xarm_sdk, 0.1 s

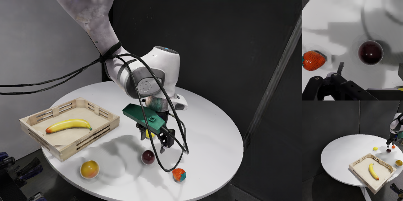R 547 -229 86, 0 0 -100, 8 100 0, 83. Camera 107 -479 532, 75 48 -46, 58 -80 12
arm.set_servo_cartesian([546.7, -229.4, 85.7, -179.9, 0.0, 175.6])
arm.set_gripper_position(845)

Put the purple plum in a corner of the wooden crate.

arm.set_servo_cartesian([546.5, -226.9, 76.8, -179.8, 0.1, 175.7])
